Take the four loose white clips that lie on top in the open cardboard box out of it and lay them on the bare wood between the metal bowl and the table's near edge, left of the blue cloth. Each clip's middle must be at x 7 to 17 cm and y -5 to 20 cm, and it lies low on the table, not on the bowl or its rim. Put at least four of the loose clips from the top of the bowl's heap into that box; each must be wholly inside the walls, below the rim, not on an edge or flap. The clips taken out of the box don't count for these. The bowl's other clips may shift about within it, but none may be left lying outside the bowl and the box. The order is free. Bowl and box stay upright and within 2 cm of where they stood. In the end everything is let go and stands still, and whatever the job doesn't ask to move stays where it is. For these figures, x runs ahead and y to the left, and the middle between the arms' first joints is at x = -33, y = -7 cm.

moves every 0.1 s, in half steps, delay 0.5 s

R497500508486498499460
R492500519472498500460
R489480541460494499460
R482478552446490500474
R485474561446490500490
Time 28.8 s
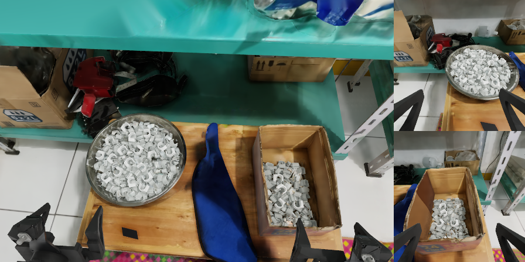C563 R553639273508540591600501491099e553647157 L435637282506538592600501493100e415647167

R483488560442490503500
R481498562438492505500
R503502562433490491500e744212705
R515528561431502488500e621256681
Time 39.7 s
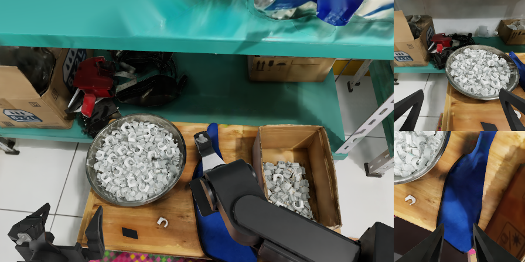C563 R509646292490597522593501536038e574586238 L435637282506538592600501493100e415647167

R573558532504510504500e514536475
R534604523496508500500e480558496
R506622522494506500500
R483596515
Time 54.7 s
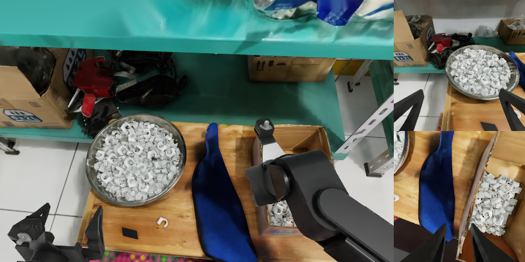C563 R526642292485597519596510527033e588587229 L435637282506538592600501493100e415647167

R515580489496504496500
R506580479492502495500
R503560486494500497500
R505544492
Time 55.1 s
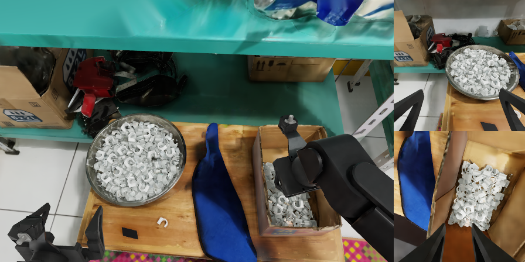C563 R539648295485599508596512526034e590585228 L435637282506538592600501493100e415647167

R509532491496502496500
R507528489496502496500
R503524490
R505524488496502496500
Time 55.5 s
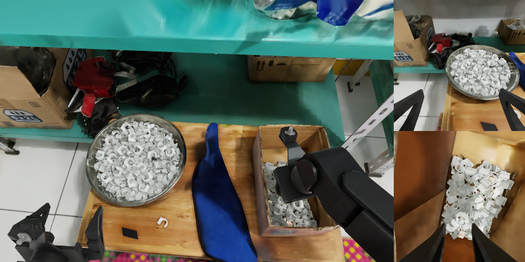C563 R541660294486599508596511525034e589588228 L435637282506538592600501493100e415647167

R505524488496502496500
R503524488
R501518492
R504510498
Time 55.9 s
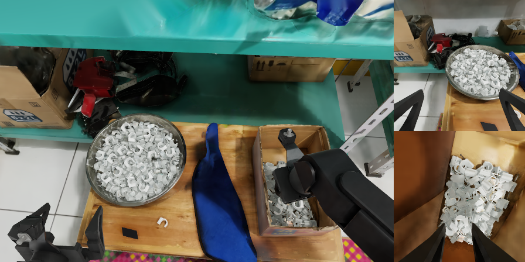C563 R541660295486599508596511525034e588589228 L435637282506538592600501493100e415647167

R502502500
hold
hold
hold
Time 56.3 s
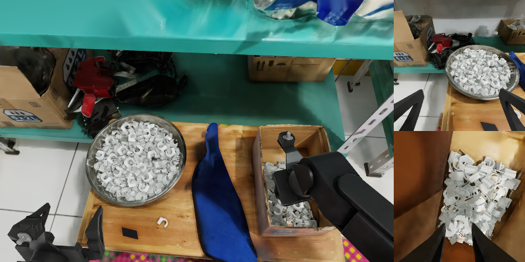C563 R541663293487599507597511524034e588589228 L435637282506538592600501493100e415647167

R502508498
R502514498
R504520498
R502522498
R500520498
R500520498
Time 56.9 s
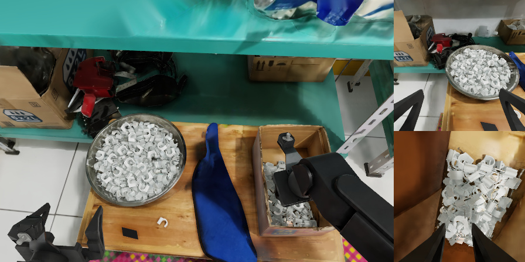C563 R542663293488599507597510523034e587590228 L435637282506538592600501493100e415647167

R500516498
R502512500
R502506500
hold
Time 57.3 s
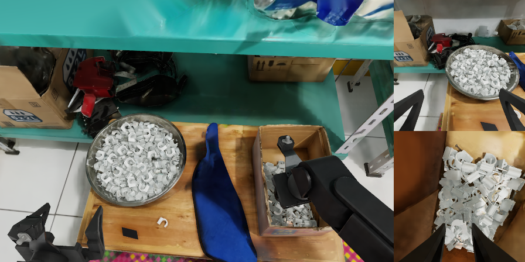C563 R542667293488599507597510523034e587591228 L435637282506538592600501493100e415647167

hold
hold
R498504500
R498504500
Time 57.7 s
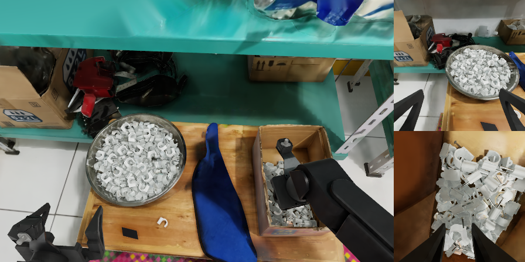C563 R542669293488599507597510523034e586592228 L435637282506538592600501493100e415647167

R498504500
hold
hold
hold
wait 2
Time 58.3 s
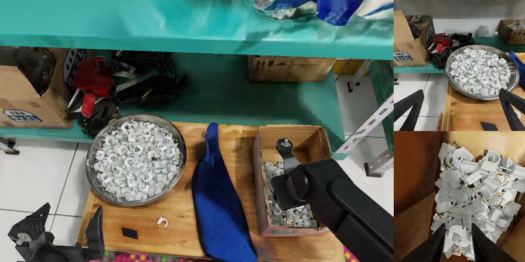C563 R542670293488599507597510523034e586592228 L435637282506538592600501493100e415647167

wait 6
R498502500500500500473
R498502500500500500473
R494502497498498500486
R494502499498498500487
R496502498500498500487
R496502498500498500487
R496502496
R496502498
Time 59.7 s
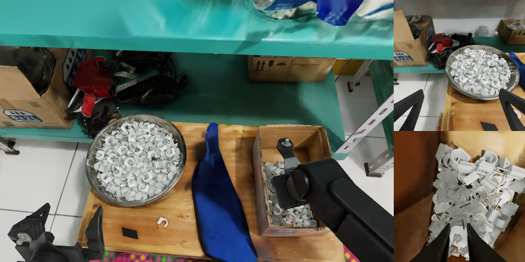C563 R543670293488599507597510523022e586592228 L435637282506538592600501493100e415647167

R496502498
R496502498
R496502496
R496500498
R496500498
R496502498
R496502498
R496500498
R496502498
R496502498
R496502496
R498490502
R500478506
R505438510
R507404513
R502358522508498501490
R506340520508502501490
R471372508510500501490
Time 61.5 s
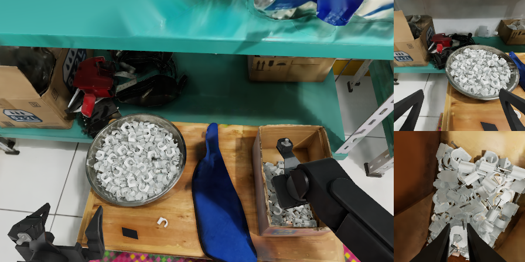C563 R543670293488599506597510523022e586592229 L435637282506538592600501493100e415647167

R436408501512496499490
R394462485510492499490
R358494480510490499490
R349520470506488498490e416508551
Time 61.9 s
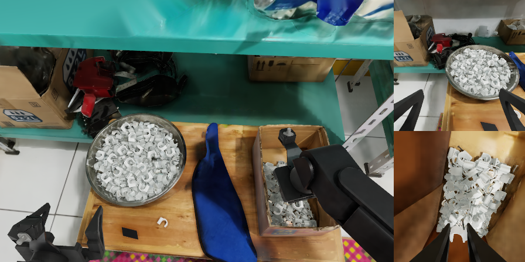C563 R542655293490599502597509523022e587586230 L435637282506538592600501493100e415647167

R359538466504490498490e409514546
R381544470503492494490
R382544478506494496490
R389570473
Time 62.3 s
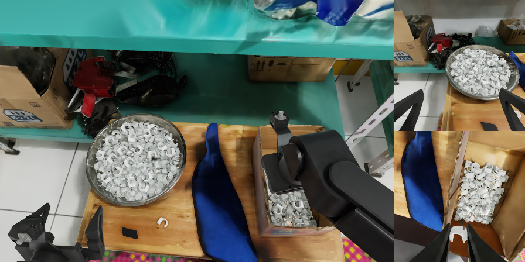C563 R526642293492599509598505521022e582582234 L435637282506538592600501493100e415647167

R406586478500500496490
R447584492501504494490
R476576502
R503560512
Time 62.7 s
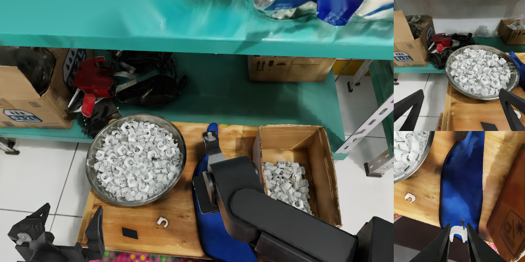C563 R501650288494599512597503526022e566587242 L435637282506538592600501493100e415647167

R513546513
R513530511
R509522509
R507514507
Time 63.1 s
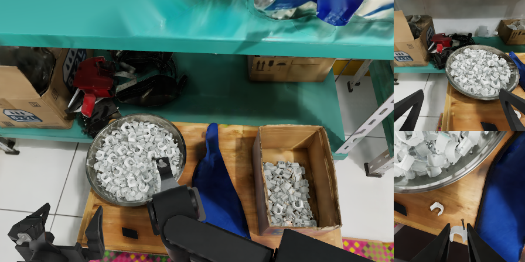C563 R481668283495599513596501529022e547597243 L435637282506538592600501493100e415647167

R507510507
R507504507
R508500505
R508498505500502500514
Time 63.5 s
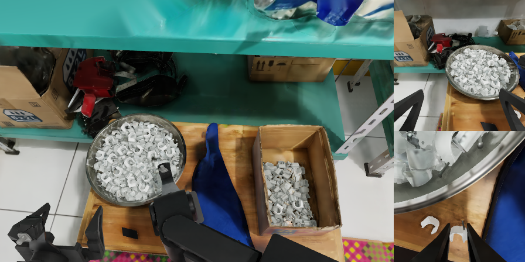C563 R481675284496599513596501527022e543601241 L435637282506538592600501493100e415647167

R508498505500502500512
R508496505502502500510
R506496505
R506496503
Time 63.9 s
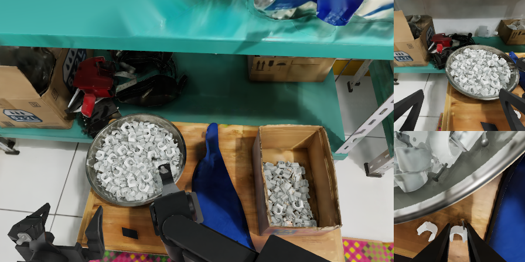C563 R481677284496599513596500527022e542602241 L435637282506538592600501493100e415647167

R506498503
R504498502
R504498504
R504498504
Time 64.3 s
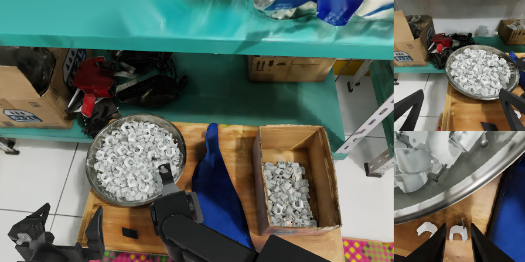C563 R481677285496599513596500527032e542602241 L435637282506538592600501493100e415647167

R504500502
R504500502
R504500502
R504500502
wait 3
R504482504
R507464507
R508426505500498502506
R507386509502500502506
R540382517504502502500
R568400516502504502500
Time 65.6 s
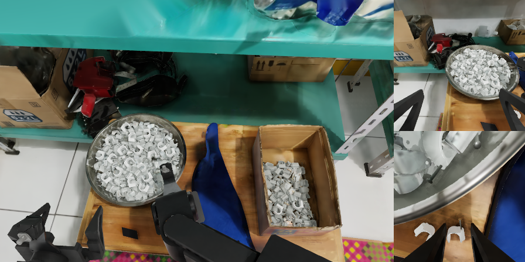C563 R482677285497599513597500526032e543601241 L435637282506538592600501493100e415647167

R601426512498512498500
R610432515498512496500
R604434518498512498500
R606438519500514498500
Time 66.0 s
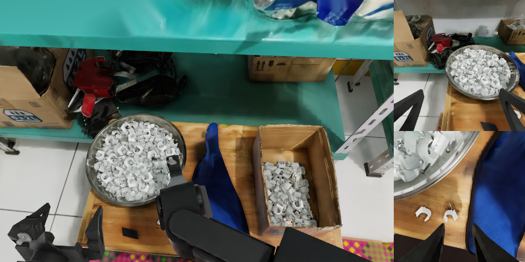C563 R487664285499599511597499523037e550595243 L435637282506538592600501493100e415647167

R614450519498516496500
R616458517498516496500e567436480
R614470519500516496500e558442479
R622480522501516488500
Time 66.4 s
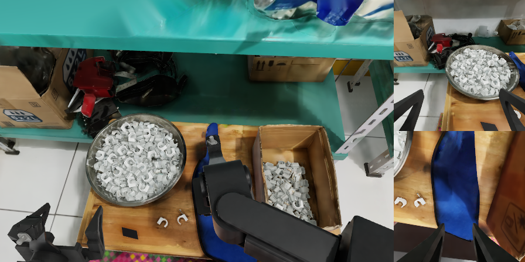C563 R509650288502600509599497514037e566585242 L435637282506538592600501493100e415647167

R591532503497514492500
R569572490496510494500
R536602475494504499500
R521612468494504499500
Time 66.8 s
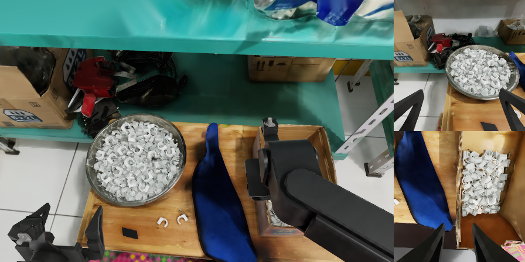C563 R532642291504600506600496502037e581576238 L435637282506538592600501493100e415647167

R510586477494502499500
R503560490
R498536500
R488526503
